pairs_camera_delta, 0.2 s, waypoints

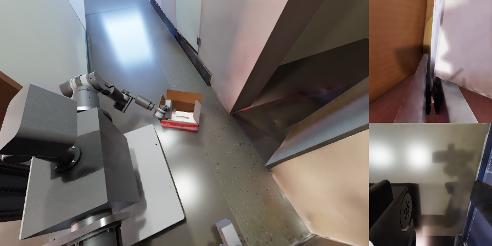R 168 479 546, 1 50 86, 37 80 -47, 86. L -125 -117 1243, 7 -3 100, -6 100 3, 2. Camera 1072, -1 -50 -87

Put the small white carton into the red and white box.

R: position x=+0 y=+0 z=+0 | L: position x=-1 y=+0 z=+1 rotation rx=+0.0 ry=+0.2 rz=-0.1 grip=+20
